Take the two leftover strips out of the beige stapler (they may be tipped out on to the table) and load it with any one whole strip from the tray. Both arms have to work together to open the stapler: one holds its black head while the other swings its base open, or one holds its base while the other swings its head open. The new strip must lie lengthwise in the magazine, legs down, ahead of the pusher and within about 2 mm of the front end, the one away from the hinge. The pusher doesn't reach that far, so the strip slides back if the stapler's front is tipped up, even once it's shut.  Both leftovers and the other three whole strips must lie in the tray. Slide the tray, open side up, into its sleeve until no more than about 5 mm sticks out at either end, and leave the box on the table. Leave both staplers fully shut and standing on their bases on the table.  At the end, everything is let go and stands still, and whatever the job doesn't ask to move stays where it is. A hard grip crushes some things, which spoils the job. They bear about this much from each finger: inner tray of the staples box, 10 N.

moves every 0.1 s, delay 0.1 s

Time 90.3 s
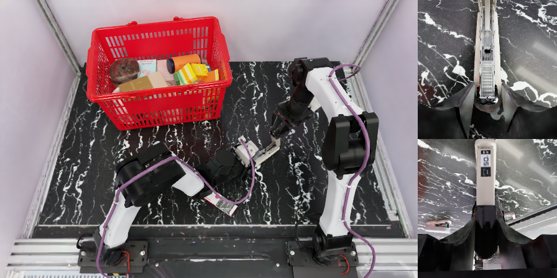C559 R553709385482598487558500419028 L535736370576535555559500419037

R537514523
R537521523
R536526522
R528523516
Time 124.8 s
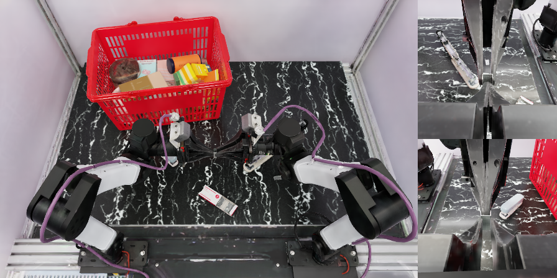C559 R503690357400500500500499600012 L503692357600500500500499400000

L500500500500500500507
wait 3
R514501500 L495499500
R528501500498501499500 L490500500
R534502501493506498500 L485500500
R533500502488510497500 L481500499
R522502501484513495500 L481503495499500501500
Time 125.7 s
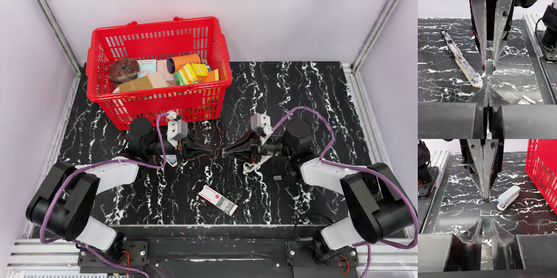C559 R510691358400501505505502600012 L501691359600500502502499400000

R515507503479516494500 L482508491498500502500
R511512506476519493500 L487516488497498504500
R511516509474521493500 L492521488496496505500
R510517509474522492500 L498525489496494506500
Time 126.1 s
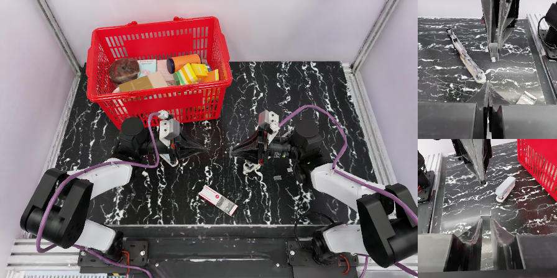C559 R515690358402506517518514597012 L497690359600500505505500400000

R511517510474522492500 L502526492496492507500
R510515509475522492500 L506527493496491507500
R510512509476522493500 L507526494496490507500
R509508511477522493500 L507526495496489507500
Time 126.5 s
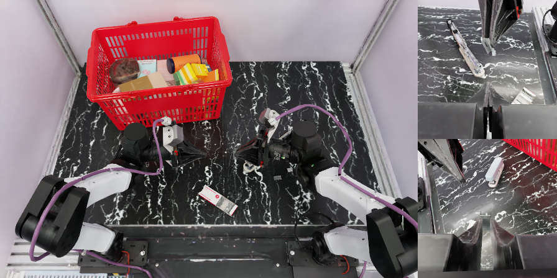C559 R518695360408520533538534586012 L498694357599505510511499401000

R509502512479523494500 L506526497496488507500
R509498514480523494500 L506525497497488507500
R509498513481523494500 L505525497497488507500
R510498513481523494500 L505525498497488507500
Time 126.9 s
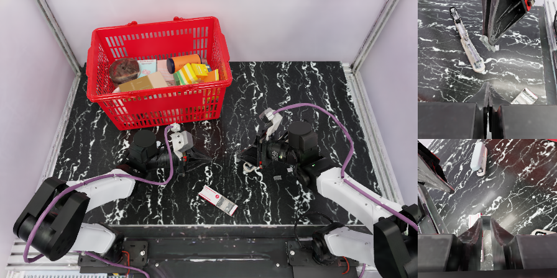C559 R520699361418535545557547568012 L501700356598511519520497402000

R510499512481523494500 L504524498498488507500
R510499512481523494500 L504523498498488507500
R510499512481523495500 L504524498497488507500
R509500512480523494500 L504524498497488507500
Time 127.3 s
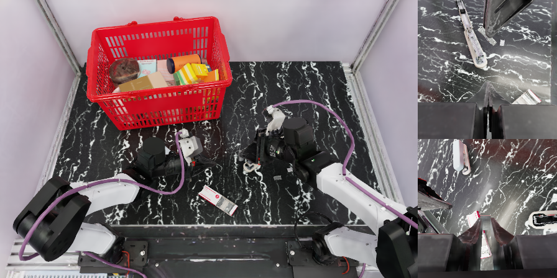C559 R523701363430549552572553546012 L504704355595517528529497404000

R510503511479523494500 L503525498497488507500
R510503510479523494500 L503528498496487507500
R510503509480523494500 L503530498495487507500
R510503508480523494500 L503532498495487507500
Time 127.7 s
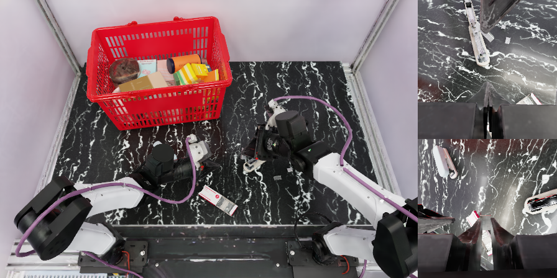C559 R525702365444564553581555520012 L507707354591522536537499407000

R510503508480522494500 L503530499495487507500
R510502507480522494500 L504528500496487506500
R511502507480523493500 L505526502497487506500
R511502506480523493500 L507523504498488504500
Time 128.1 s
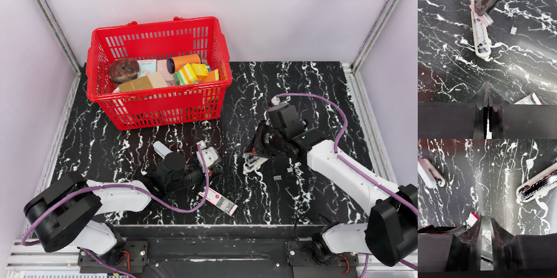C559 R528705367459577549586551493012 L510715353585530543546499411000

R511503506480523493500 L509518506499489503500
R512504505480523493500 L512512509500491500500
R512505504480523492500 L516505511501492498500
R513504503480523492500 L517503512502493496500
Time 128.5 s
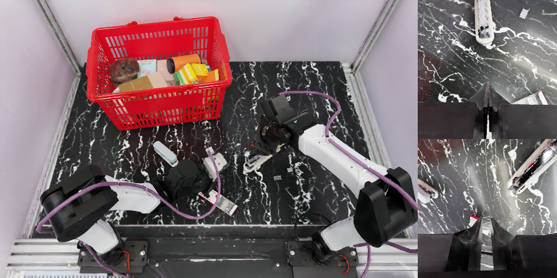C559 R529706369472588539585541468012 L511724353578539549553500415000

R513504503480523492500 L517502511502495496500
R515504503479523492500 L516502511502496496500
R516504503479523492500 L516501511502497495500
R516505502479523491500 L517500511503498495500
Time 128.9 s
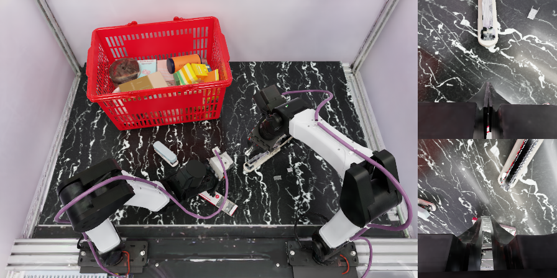C559 R531708371484595526579528446012 L514727355575541552556501417000

R516506500479523491500 L518501510503499495500
R515511499479522491500 L517501509503499495500
R515515498481520492500 L517500509503500494500
R514515498485516493500 L514498507502500494500
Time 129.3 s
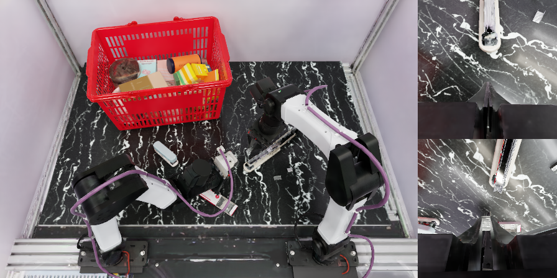C559 R533712373493599511568512428012 L517731358574541553557502418000

R511513496490511495500 L513497506502500494500
R507508498494507496500 L511495505502500495500
R505506500497505497500 L511494505502500495500
R505508499497504498500 L510496504502500495500
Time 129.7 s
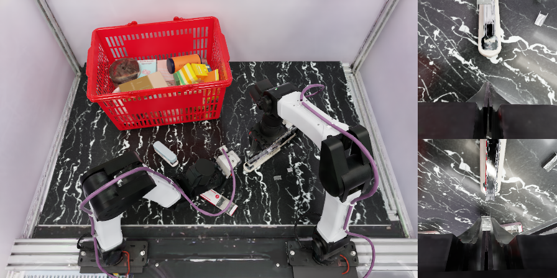C559 R535716372497600502562503421012 L519732359575540553557502418000

R505511499497503498500 L509497504502500495500
R505513499497503498500 L508498503502500496500
R505515499497503497500 L508497503501500496500
R505512499497502498500 L508495503502500495500
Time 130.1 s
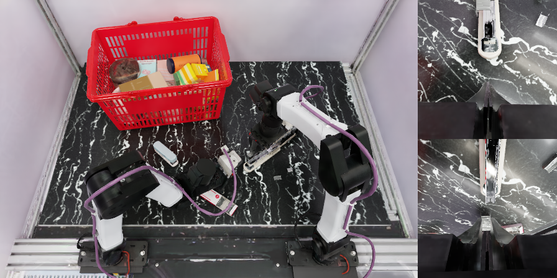C559 R535718372498600502561503421012 L520733360575540553557502418000

R505509499497502498500 L508495503502500495500
R505506499498502498500 L506496502501500496500
R505505499498502498500 L506496502501500496500
R505505498497502498500 L506494502501500496500
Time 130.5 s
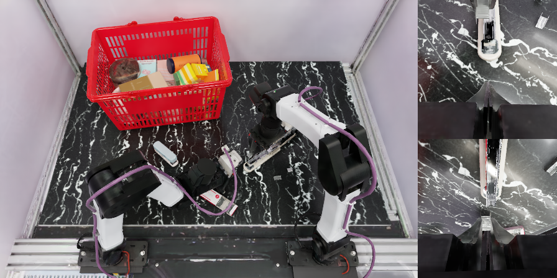C559 R535719372498600502561503420012 L521733360575539553557502418000

R505505498497502498500 L505495501501500496500
R505504498497502498500 L505496501501500496500
R504503498498502498500 L504497500
R503501497 L503498500
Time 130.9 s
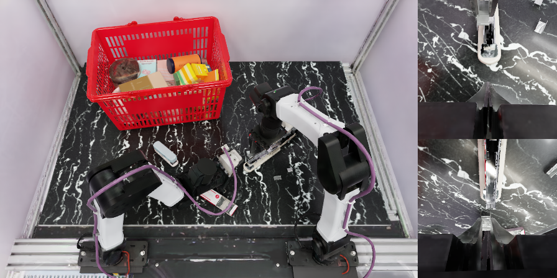C559 R535720373498600501560502420012 L522732361576537554558501418000

R502499497 L501498499
R502499497
R502499498
hold
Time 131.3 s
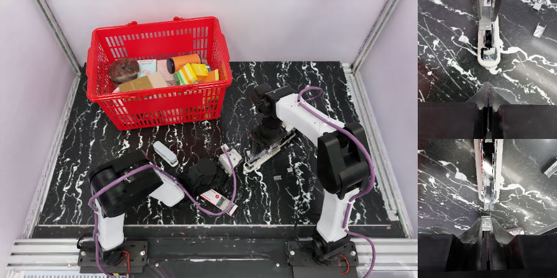C559 R536721372499600500559500419012 L522731361576535554558500418000

L499502498
L499501499
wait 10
R501503501501498500500
R502507501
R503509502502497501500
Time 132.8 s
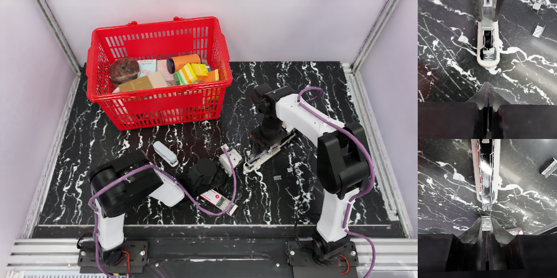C559 R537721372500600499559499419012 L522731361576535554558500418000

R502508505503497501500
R501507508504497502500
R499506509504498502500
R498507508504498502500
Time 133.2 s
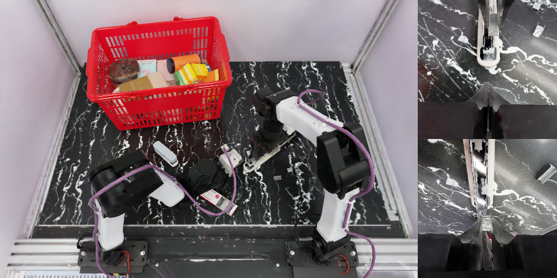C559 R538724371500600498560498420012 L522731361576535554558500418000

R498506507503499501500
R498504506503499501500
R498502506
R498501506
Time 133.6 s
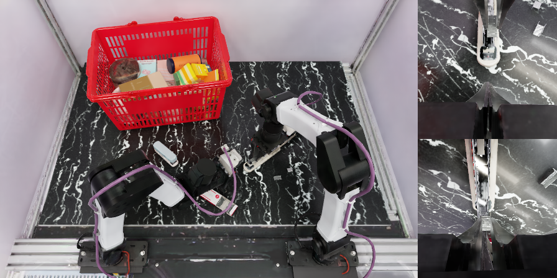C559 R538725371500600499560500420012 L522732361576536554558500418000

R498501505
R498500506
R498500505
R499500504
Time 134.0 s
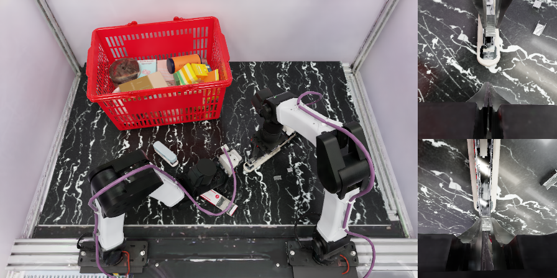C559 R538726372500600500560501420012 L522732361576536554558500418000

R499500502
hold
hold
hold
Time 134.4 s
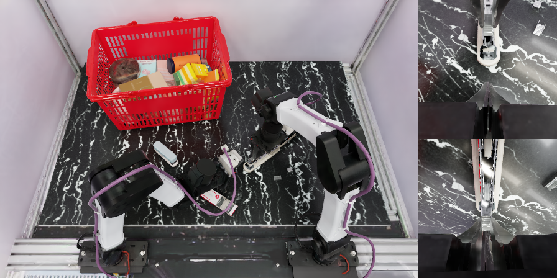C559 R537726372499600502561502421012 L522732361576536554558500418000

hold
R500503500499500500500
R500506499498500499500
R501508498497500499500
R501511498496500499500
R501510498496500499500
R500508498497500499500
R498504498
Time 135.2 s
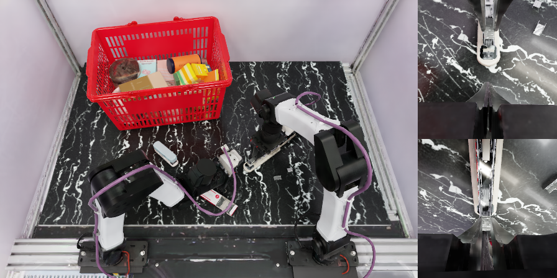C559 R538728372500600499561499421012 L522732361576536554558500418000

R497503497
R495503496
R494503495
R495502496
R496502496
R497503496
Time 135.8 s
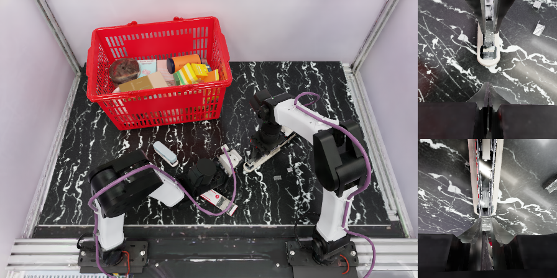C559 R537728372500600499562499421012 L522732361576536554558500418000

R497503497
R497503497
R498503497
R498503497
R498502497
R498502497
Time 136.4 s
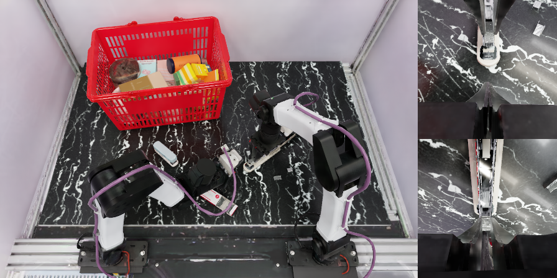C559 R537728372501600499561499421012 L522732361576536554558500418000

R499502497
R499502497
R500501498
R500501498
